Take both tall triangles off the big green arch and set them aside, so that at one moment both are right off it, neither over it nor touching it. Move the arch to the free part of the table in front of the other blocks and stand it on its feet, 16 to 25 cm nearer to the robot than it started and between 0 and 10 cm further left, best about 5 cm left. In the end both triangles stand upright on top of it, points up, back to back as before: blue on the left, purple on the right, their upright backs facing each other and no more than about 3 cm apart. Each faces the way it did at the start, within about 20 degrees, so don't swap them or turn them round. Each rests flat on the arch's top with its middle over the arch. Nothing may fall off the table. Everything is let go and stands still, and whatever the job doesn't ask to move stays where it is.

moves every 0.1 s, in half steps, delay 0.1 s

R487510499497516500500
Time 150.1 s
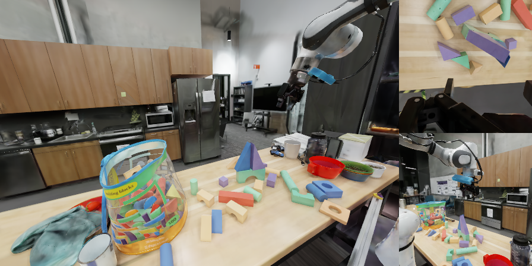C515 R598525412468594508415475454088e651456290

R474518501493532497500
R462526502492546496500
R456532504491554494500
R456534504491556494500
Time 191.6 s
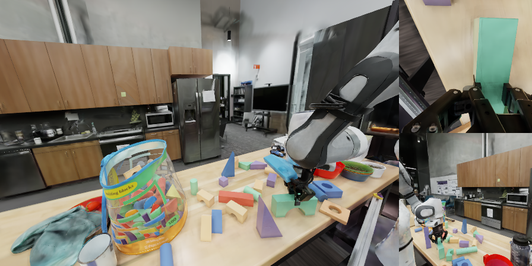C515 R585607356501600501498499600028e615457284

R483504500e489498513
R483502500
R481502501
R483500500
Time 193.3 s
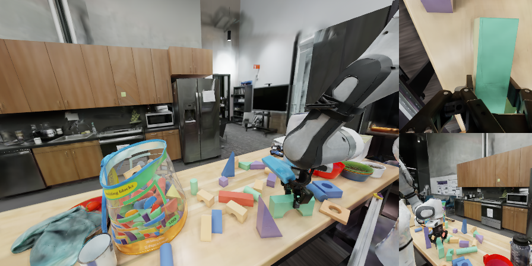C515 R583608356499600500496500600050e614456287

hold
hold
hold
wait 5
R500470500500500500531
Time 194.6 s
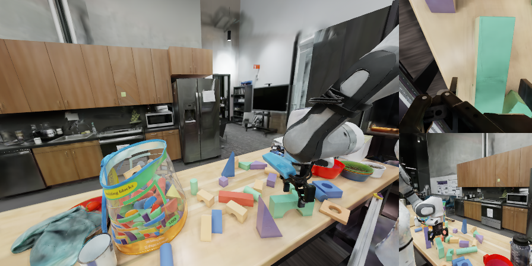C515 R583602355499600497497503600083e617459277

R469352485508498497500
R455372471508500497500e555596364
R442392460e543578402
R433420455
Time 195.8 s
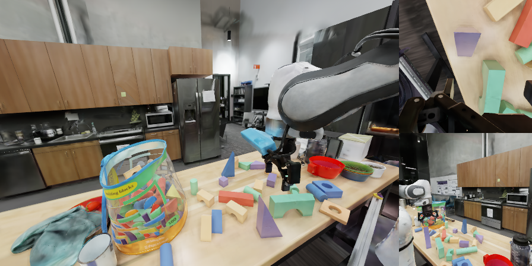C515 R557575343500600504494496600089e627476249

R463494472491504501500e486494508
R464494474493504500500
R466494477494504499500
R470494479493504497500
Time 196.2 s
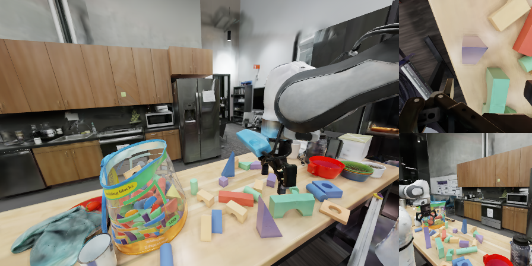C515 R552575340499600503494497600089e626476250

R470494479492504499500
R472494481493504500500
R472492481493504500500
R477494485493502500500
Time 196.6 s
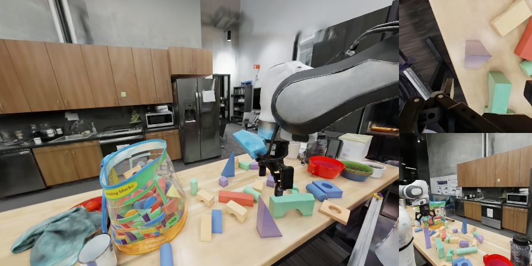C515 R550575339500600503495497600089e626476250

R482494486493502500500
R487494489493504500500
R489494491493504500500
R489494491493504500500
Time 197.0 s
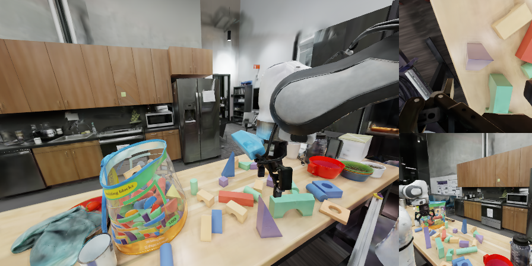C515 R549575338499600503494497600089e625476250

R489494491494504499500
R490494493494502499500
R494494495
R498498497
hold
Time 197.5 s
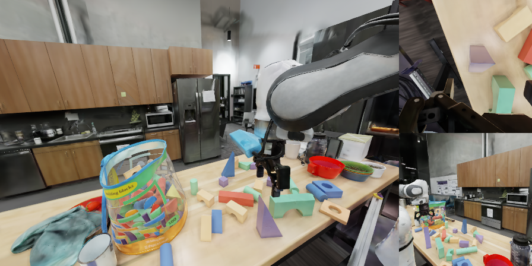C515 R547574337499600500496500600089e624475251

hold
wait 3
R503526500
R503552500
R502582503
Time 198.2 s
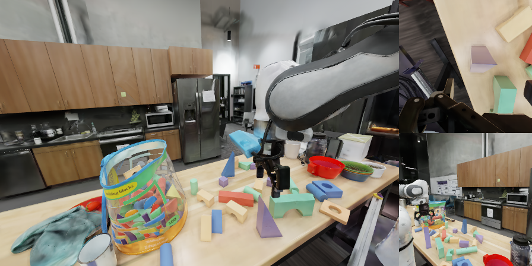C515 R547575337500600499495501600089e623474252

R502600506
R503590508
R503578508
R500568507
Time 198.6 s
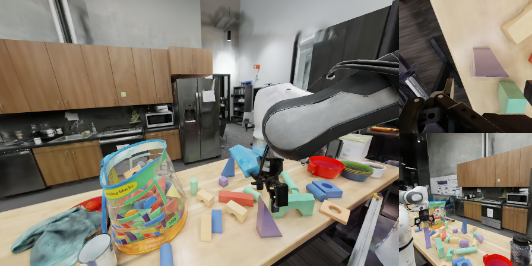C515 R548587336502600500497500600089e619473254

R499548508499498506460
R500530507501498504460
R500516510501496504460
R500508510502496506460
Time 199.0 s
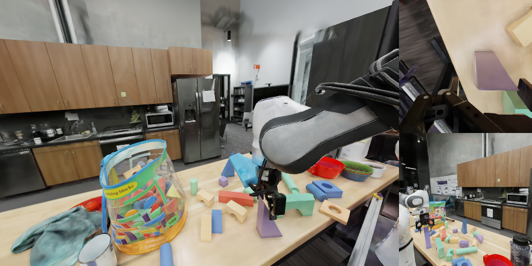C515 R548594336502600499498501600072e615470258

R500506510504496505460
R501506509504496505460
R503506508502496503460
R504506505501496502463
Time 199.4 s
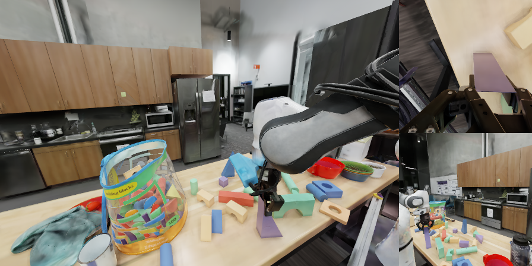C515 R547594337500600500497500600033e614470259

R504504502500498500472
R503502500500500500472
R503500500500500500472
hold
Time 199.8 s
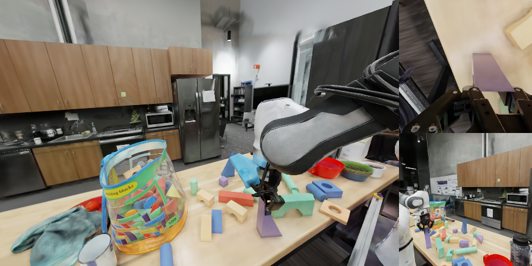C515 R547595337499600500496500600029e615470259

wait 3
R500474500
R500448500
R502410499
R503378498
R502366496
R501366494506500495490
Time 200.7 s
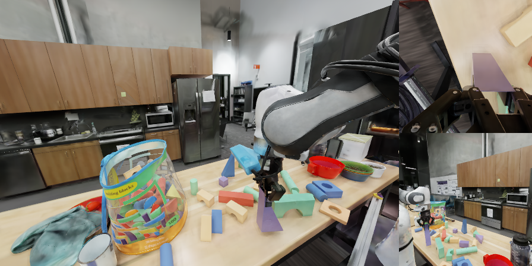C515 R547585338498600497495503600029e619470257

R504402495506502495490
R505436494508504494490
R508466494505504494490
R511478495504506492490
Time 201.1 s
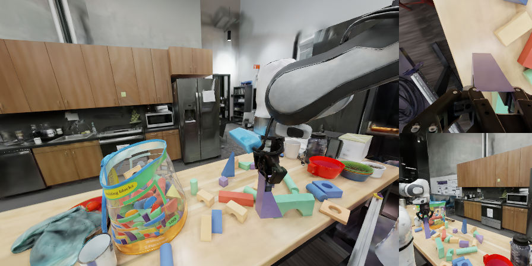C515 R546573338497600499494501600029e624474252

R509482496503506493490
R509482496503506493490
R505482496502504496490
R502486496
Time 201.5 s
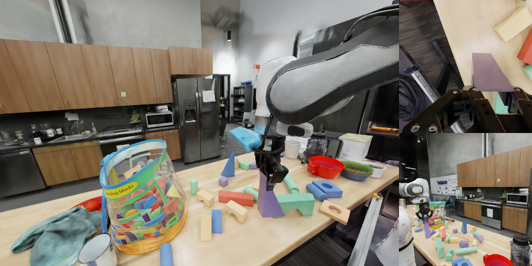C515 R548572338499600499495501600029e625475251

R500492497
hold
hold
hold
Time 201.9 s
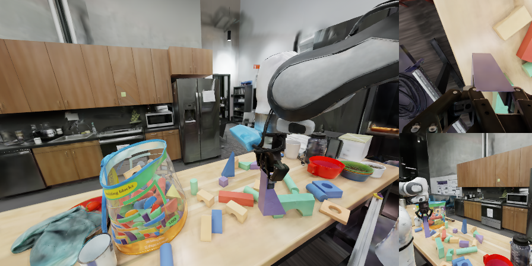C515 R548570337500600500496500600029e626476250

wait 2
R523502511
R545502522
R571502533
R588504540
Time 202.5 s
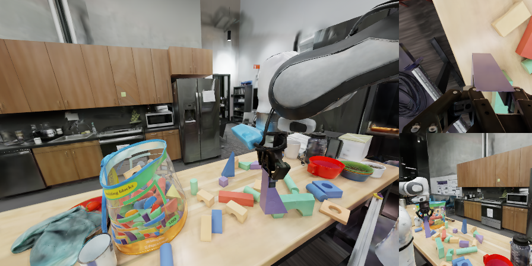C515 R550570339500600500498500600029e626476250

R588504537
R591504538
R591504538503494500490
R590504536503494500490
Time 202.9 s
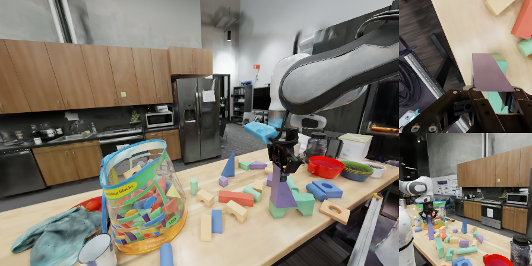C515 R563570345500600499499501600029e628476249

R591504538503494500490
R588504537503494500490e496534471
R584502538e487534472
R564502530
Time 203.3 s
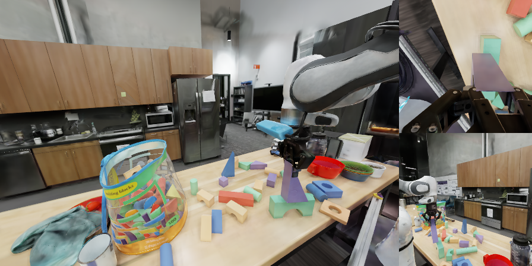C515 R575570350500600499498501600029e630478247

R556504526
R548508522
R545510522
R542512521
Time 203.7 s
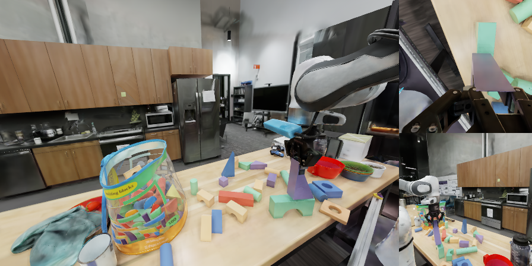C515 R582571353500600499498501600029e628480246

R530508518e478518486
R523512515e477516489
R518516514
R514520512
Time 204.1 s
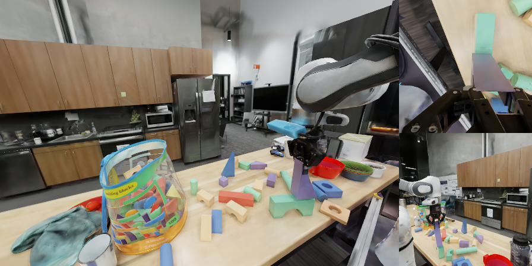C515 R586572354500600498497502600029e627481245

R511524512
R508526514504498502490
R505524514505498504490e475512493
R502520513505498504490e475512493
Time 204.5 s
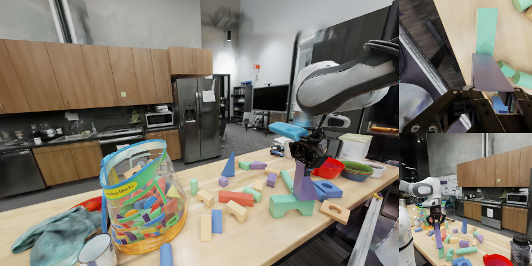C515 R587574354501600498497502600029e626481245

R502514516505496504490
R502510516505496504490
R502508516505496504490
R501508514505498504490
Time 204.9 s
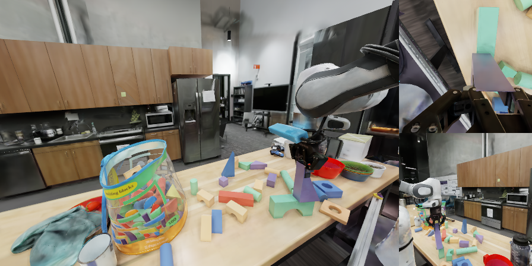C515 R587575354501600498497502600029e624481245

R502508513
R501504509
R501502504
hold
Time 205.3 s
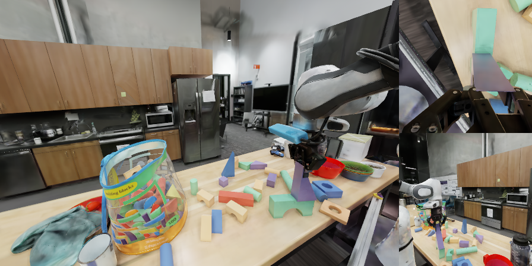C515 R588576356500600500496500600029e623482245

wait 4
R499496498
R499492498
R499488498
R499484498
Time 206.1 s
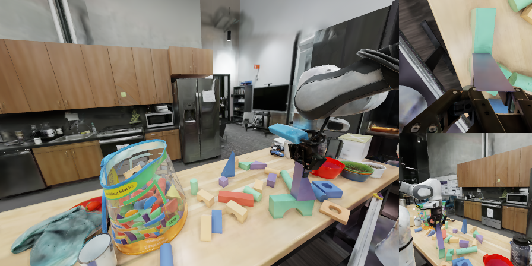C515 R588576356500600500496500600029e623482244

R500486497
R499488496e495510494
R501490494e495508494
R500490493
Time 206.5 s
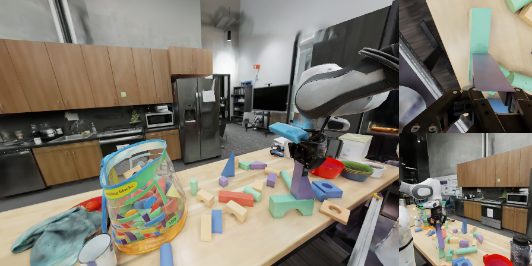C515 R588575357500600502496498600029e623483244

R500492493
R498492494
R498492497
R497494500
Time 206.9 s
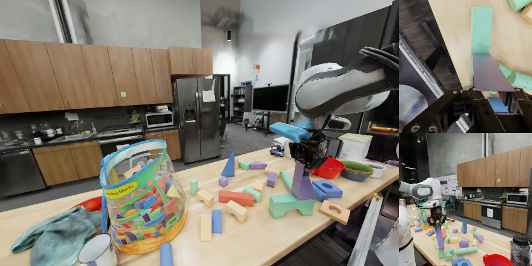C515 R588575356500600501496499600029e622484243

R497496500
hold
hold
hold
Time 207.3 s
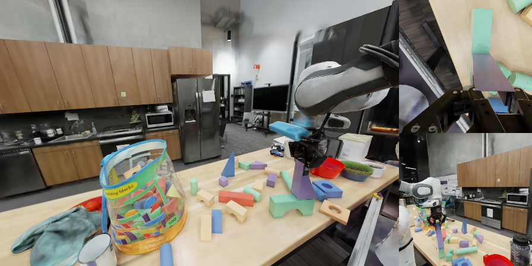C515 R587574356500600500497500600029e622484243

hold
R502508499
R502514499
R502516499
R502516499
R503516500
R501516502
R501514502
R501514502e496500501
R498510504e497502500
R498506504
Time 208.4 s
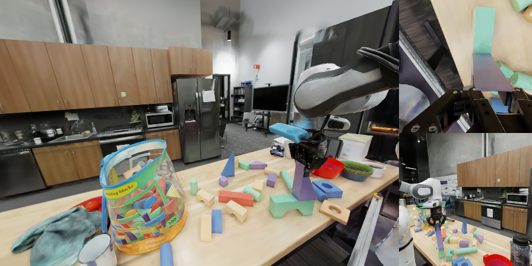C515 R588575355500600499496501600029e622484244

R498502504
hold
hold
hold
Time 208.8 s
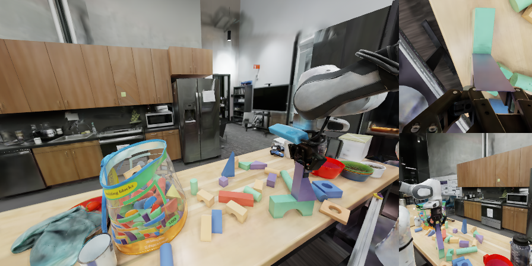C515 R587576356500600500496500600029e621484244

hold
hold
R500498500500500500529
R500498500500500500529
R500498500500500500529
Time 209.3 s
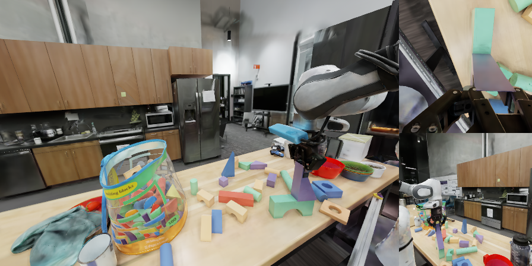C515 R588576356500600500496500600032e621484244

R500498500500500500522
R500498500500500500513
hold
hold
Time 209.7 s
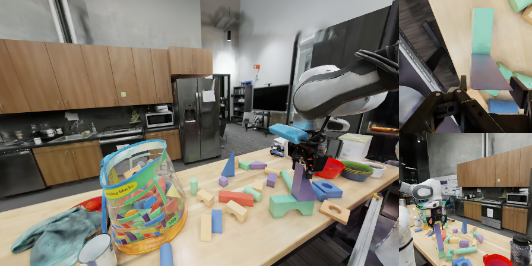C515 R588576356500600500496500600058e621484244

hold
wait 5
R500468500500500500531
R500436500500500500530
R498406504500500500529
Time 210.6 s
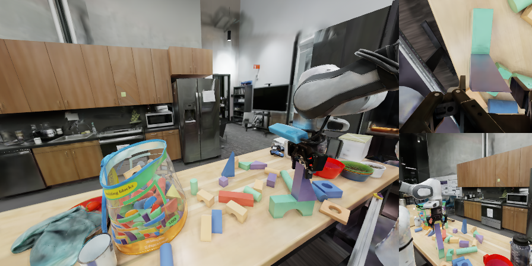C515 R587575356499600500497500600065e621484243

R499388508500500497519
R485404528500500497510
R476426545
R464458560
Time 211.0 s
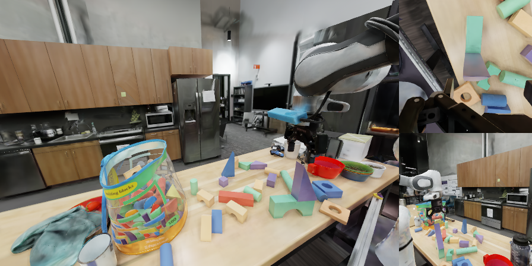C515 R584559360497600503496497600089e618484244

R457484570494500495500
R448502579491500494500
R460508564492498496500
R454514566492498496500e459426601
